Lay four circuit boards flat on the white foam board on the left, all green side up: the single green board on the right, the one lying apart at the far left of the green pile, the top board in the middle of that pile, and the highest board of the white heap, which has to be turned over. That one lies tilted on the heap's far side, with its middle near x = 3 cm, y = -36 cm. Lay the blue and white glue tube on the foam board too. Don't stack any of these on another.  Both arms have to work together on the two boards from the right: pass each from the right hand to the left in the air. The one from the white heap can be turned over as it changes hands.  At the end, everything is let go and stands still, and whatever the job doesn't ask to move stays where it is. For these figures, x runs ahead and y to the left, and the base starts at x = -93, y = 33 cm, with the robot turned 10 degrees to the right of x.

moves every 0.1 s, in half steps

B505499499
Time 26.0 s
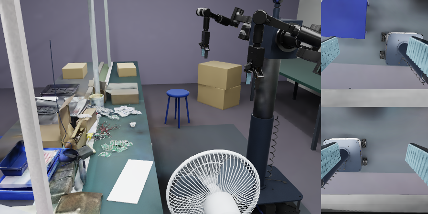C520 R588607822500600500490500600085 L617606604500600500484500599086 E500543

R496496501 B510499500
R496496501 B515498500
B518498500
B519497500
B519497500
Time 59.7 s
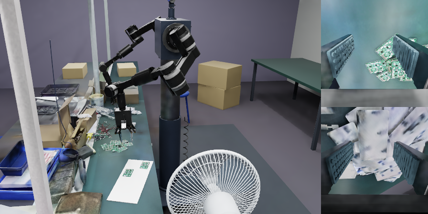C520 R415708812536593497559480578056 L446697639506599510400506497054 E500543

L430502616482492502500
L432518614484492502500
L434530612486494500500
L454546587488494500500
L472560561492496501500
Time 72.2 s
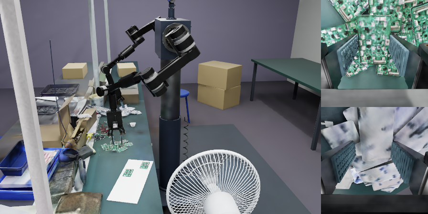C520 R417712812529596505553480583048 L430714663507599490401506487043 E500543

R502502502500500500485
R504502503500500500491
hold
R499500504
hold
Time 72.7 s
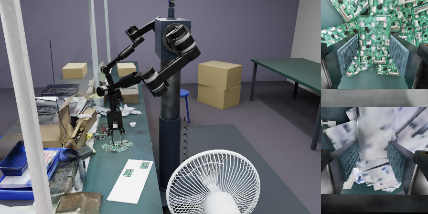C520 R417712812529596505552480583040 L430714663507599491401506487043 E500543

R502500502500500500506
hold
hold
hold
R500496500500500498514
R498490500
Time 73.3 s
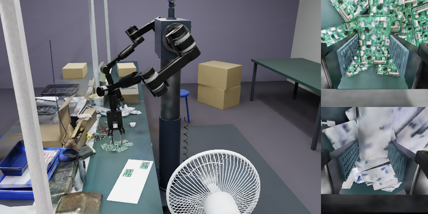C520 R417712812529595505552480583042 L430714663507599491401506487043 E500543

R496490501492502497514
R494490501483504494507
R494492503479508493500
R494494501479508493500
R495498503489504494500
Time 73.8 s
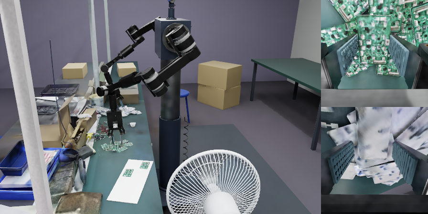C520 R415710813534593490554489583054 L430714663507599491401506487043 E500543

hold
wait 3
R500500498
R502502498
R502504498
hold
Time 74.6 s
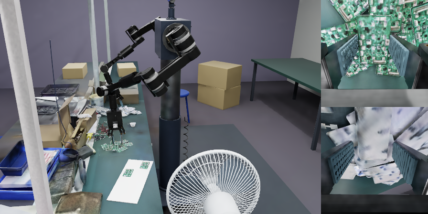C520 R415710813535593489554489583054 L430714663507599491401506487043 E500543

R500504498
R500504498
R500504498
hold
R500502500
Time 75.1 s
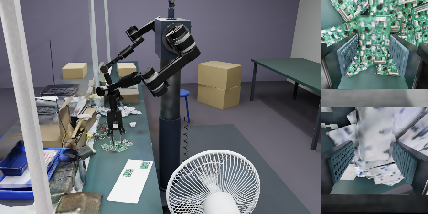C520 R416711813535593489554489583054 L430714663507599491401506487043 E500543

R502504500
R502504498
R502504498
hold
R502504500
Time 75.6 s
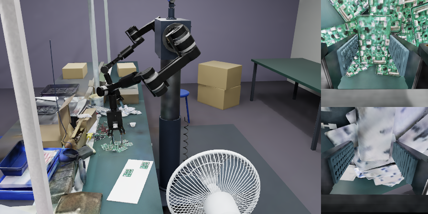C520 R416712812535593489554489583054 L430714663507599491401506487043 E500543

hold
R502504500
hold
R500504498
R500500500
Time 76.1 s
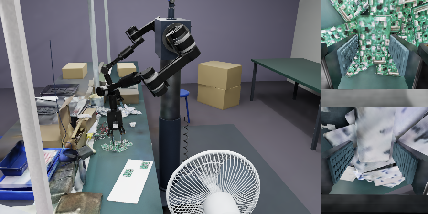C520 R416713812535593489555489583055 L430714663507599491401506487043 E500543

R500500500
R500500500
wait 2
R500498500500500500480
R500498500500500500480
R500498500500500500485
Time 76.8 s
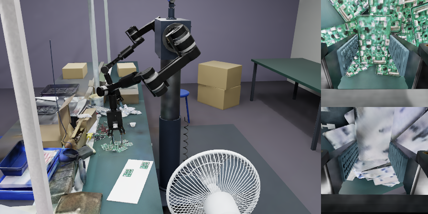C520 R416712813535593489555489583043 L430714663507599491401506487043 E500543

R500500502500500500493
R498496500500500500493
R498498500500500500493
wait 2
R499474496498502500490 L503476492
R493448491 L508452485
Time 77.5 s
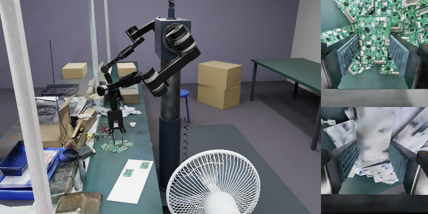C520 R416709812536593488555489583043 L431711662508599491401507487043 E500543

R496430457492510501490 L524450441504504501490
R503420422488516502490 L544456403506508501490
R509422404484518502490 L551468376504510503504
R512430395482520500490 L554476378506510503500
R514436391480522497490 L557484374506510501490
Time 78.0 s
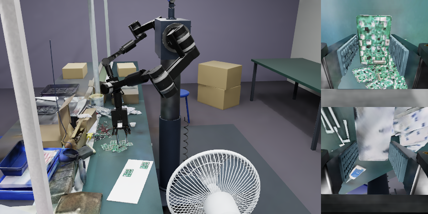C520 R419690790532590471568499573043 L442702637506600495400506497043 E500543

R515438387478522499490 L557490374506510501490
R515442387478524497490 L557494376506510503504
R515444385476524495490 L559498375506510503500
R517446383475524493490 L559502375506510503490
R519448384475524493490 L558506377506510503490
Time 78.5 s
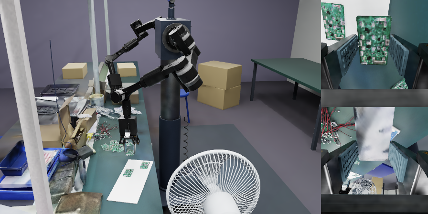C520 R422676762527581448582510557043 L456701608504600500400504509043 E500543

R519448384475524491490 L558514377506508503504
R519450384475524489490 L558522377506508503500
R520452382473522488490 L552534394504506503490
R522450380473520488490 L544544411504502501490
R522452380474520486490 L527544449502502500504
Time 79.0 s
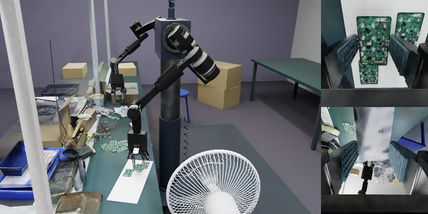C520 R427662727519561424594512533043 L470710578502600505402501518043 E500543

R522452380474518484490 L511542477
R524454380476516485490 L502532498502500500490
R522454378478514485490 L500522500
R522454378478512485490 L500510500
R524452378478512487490
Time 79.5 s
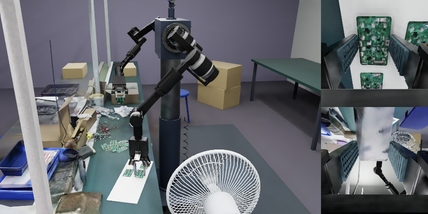C520 R432650698515543411598505519043 L471716577502600506402501517043 E500543

R522460396483510490490
R520468412487506490490
R512478439491502493490
R509484461495502495490
R502494482
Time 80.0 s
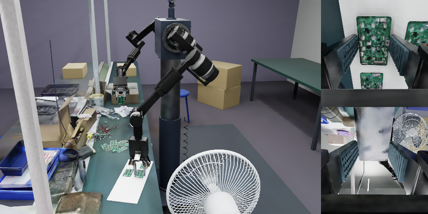C520 R436643679513532406599500514043 L471716577502600506402500518043 E500543

R501498494
hold
hold
L500500500500500500514
L500500500500500500514
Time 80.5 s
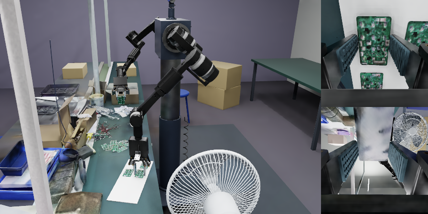C520 R436643678513532406599500513043 L471716577502600506402500518047 E500543

L500500500500500500512
hold
hold
hold
hold
L497472506504500501513
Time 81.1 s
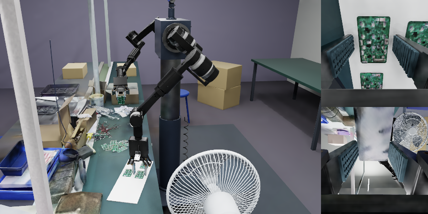C520 R436643678513532406599500513043 L471715578501600507402500518055 E500543

L494446513508500501513
L480424546524494503510
L467412580540490505500
L461414598550488505500
L458420603554488503500
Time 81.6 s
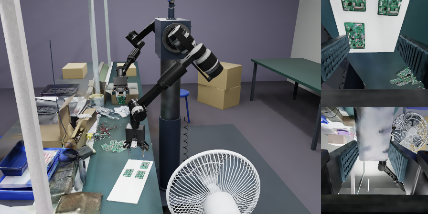C520 R436643678513532406599500513043 L465697593498594533401493513065 E500543

L455424609558488502500
L455426613562488502500
L454430617564488500500
L456432617567490499500
L456434619567492497500
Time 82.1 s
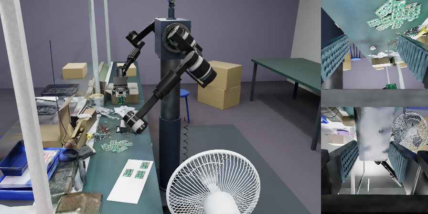C520 R436643678513532406599500513043 L452676626490557582401489496065 E500543

L458434621567492497500
L457436623565494499500
L458438621563496496500
L459440624557498496500
L461442628553500497500
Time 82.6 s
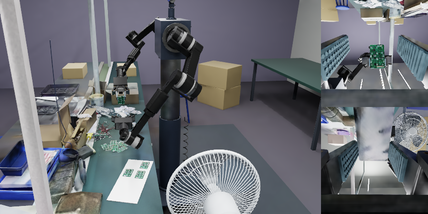C520 R436643678513532406599500513043 L441660658487505599401497487065 E500543

L469452613542500500500
L476462602534502499500
L486478573520502499500
L493488550508500499500
L497494522
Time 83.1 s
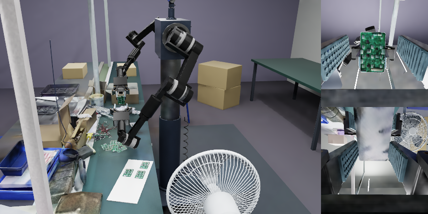C520 R436643678513532406599500513043 L436653677488484598401501488065 E500543

L499498506
hold
hold
L500492518496500501500
L499484536494500501500
L500488532
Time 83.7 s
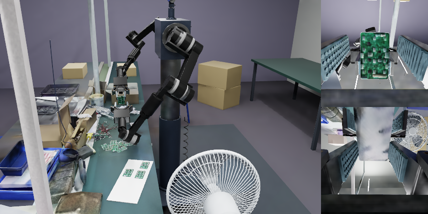C520 R436643678513532406599500513043 L437651682488486598401500488065 E500543

L497494524
L498498514498502500470
L499498504500502500470
L498500500500500500478
L500500500500500500494
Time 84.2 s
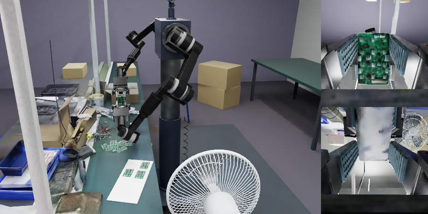C520 R436643678513532406599499513043 L436651684488487598401500488043 E500543

L500500500500500500494
L500500500500500500493
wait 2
L500500500500500500504
L500498500500500500490
R500500500500500500516
R500500500500500500516 L500500500500500500504
R500500500500500500514
